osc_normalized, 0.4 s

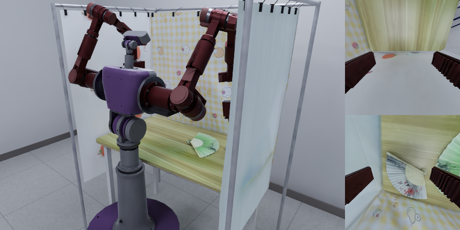R 435 -408 181, 1 -16 -99, -21 97 -16, 92. L 378 372 322, 0 -1 -100, -100 -2 0, 92. Camera -810 -966 741, 72 60 -34, 64 -77 0

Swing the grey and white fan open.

[0.022, -0.038, -0.160, -0.030, 0.157, 0.585, -1.00, 0.000, 0.000, 0.000, 0.000, 0.000, 0.000, -1.00]
